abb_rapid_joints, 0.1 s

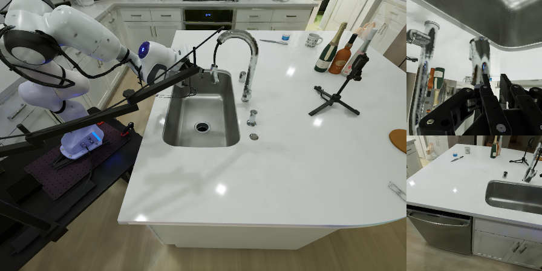R joints -118 25 73 -135 -37 195 -7, 540 -396 203, 80 -25 -54, 24 97 -9, 21. Camera -209 -915 705, 55 37 -75, 56 -83 0
MoveAbsJ [-117.6,25.2,73.2,-135.3,-37.3,195.1,-7.1], vmax, fine, tool0;
g_MoveTo 20.5;

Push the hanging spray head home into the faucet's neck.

MoveAbsJ [-117.0,25.3,72.9,-133.8,-36.2,195.0,-7.7], vmax, fine, tool0;
g_MoveTo 21.2;
